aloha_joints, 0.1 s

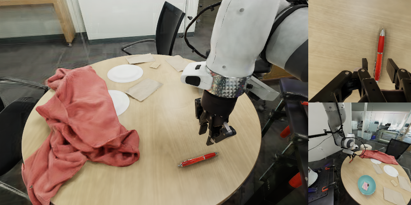R joints -9 24 25 -141 -32 161 2, 434 173 85, 0 0 -100, -67 74 0, 35. Camera 453 497 459, 30 -70 -65, -92 -39 -1
[-0.154, 0.422, 0.433, -2.459, -0.564, 2.814, 0.035, 0.40]

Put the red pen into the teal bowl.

[-0.067, 0.476, 0.378, -2.415, -0.575, 2.828, 0.098, 0.41]
